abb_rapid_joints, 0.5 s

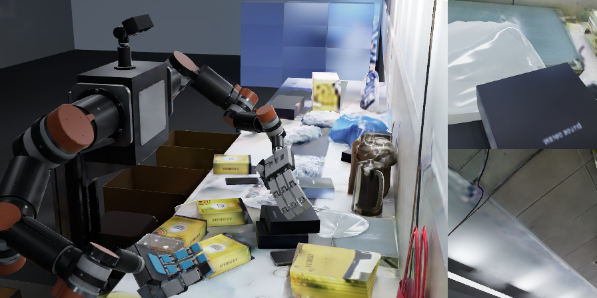R joints 124 -27 44 59 -50 81 118, 420 -534 242, 81 34 47, 28 -94 19, 140, tips -102 -35 149, -164 -201 127, -133 -216 126, -105 -236 123. L joints -139 -76 -39 71 74 43 103, 539 137 143, 58 21 -79, 54 -82 17, 141, tips -106 37 147, -156 203 129, -125 218 129, -94 234 127. Camera 777 -1697 908, -24 92 -30, 97 25 0
T_ROB_R: MoveAbsJ [124.3,-26.8,43.9,58.7,-49.7,81.4,118.5], vmax, fine, tool0;
T_ROB_R: g_MoveTo 140.2;
T_ROB_R: Set_thumb [-102.3,-34.7,149.3];
T_ROB_R: Set_index [-164.0,-200.8,127.0];
T_ROB_R: Set_middle [-133.0,-216.5,126.1];
T_ROB_R: Set_ring [-104.5,-235.7,123.4];
T_ROB_L: MoveAbsJ [-139.5,-75.6,-39.3,71.3,74.3,43.4,103.0], vmax, fine, tool0;
T_ROB_L: g_MoveTo 141.3;
T_ROB_L: Set_thumb [-105.7,37.3,146.8];
T_ROB_L: Set_index [-155.5,202.6,128.6];
T_ROB_L: Set_middle [-124.8,218.2,128.5];
T_ROB_L: Set_ring [-94.1,233.7,127.3];

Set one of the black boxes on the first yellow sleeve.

T_ROB_R: g_MoveTo 141.6;
T_ROB_R: Set_thumb [-101.6,-34.8,149.3];
T_ROB_R: Set_index [-164.0,-200.7,127.1];
T_ROB_R: Set_middle [-132.8,-216.3,126.3];
T_ROB_R: Set_ring [-104.4,-235.5,123.6];
T_ROB_L: MoveAbsJ [-137.5,-76.3,-40.6,69.4,73.5,44.5,107.4], vmax, fine, tool0;
T_ROB_L: g_MoveTo 142.2;
T_ROB_L: Set_thumb [-105.1,37.4,146.8];
T_ROB_L: Set_index [-155.2,202.1,128.9];
T_ROB_L: Set_middle [-124.9,218.4,128.4];
T_ROB_L: Set_ring [-93.8,233.2,127.6];
